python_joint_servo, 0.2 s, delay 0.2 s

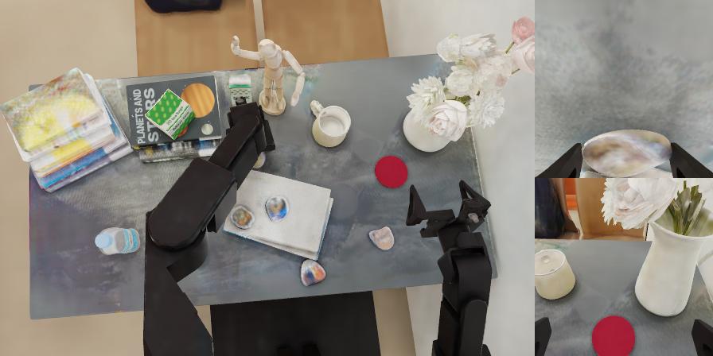R joints 9 13 -11 -125 -16 1 49, 385 -285 215, 93 0 -36, 0 -100 0, 99. L joints 67 -3 -97 35 102 39 -73, 537 85 39, -23 -3 -97, 14 -99 -1, 60. Camera 315 70 1002, 16 -2 -99, -10 -100 0
right.servo_j([0.150, 0.221, -0.186, -2.185, -0.282, 0.021, 0.861])
right.gripper.move(0.099)
left.servo_j([1.165, -0.058, -1.684, 0.617, 1.788, 0.685, -1.273])
left.gripper.move(0.060)

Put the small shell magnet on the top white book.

left.servo_j([1.201, -0.067, -1.717, 0.640, 1.836, 0.685, -1.271])
left.gripper.move(0.029)
